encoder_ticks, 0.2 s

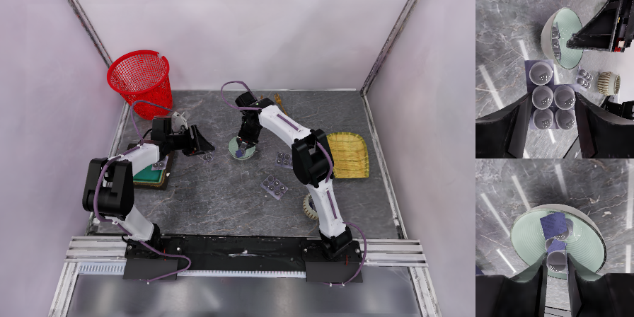R joints 32 131 115 -57 -3 50, 393 -3 70, 20 21 -96, -26 -93 -26, 22. L joints -7 94 51 -1 44 -27, 353 132 111, 43 -75 -50, -20 -62 76, 50. Camera -170 -23 956, 49 4 -87, 2 -100 -4
2417,3543,3355,1398,2015,2616,22,1973,3121,2625,2041,2546,1741,50

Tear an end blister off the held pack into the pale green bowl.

2413,3543,3347,1410,2026,2602,18,1973,3119,2629,2047,2549,1743,43
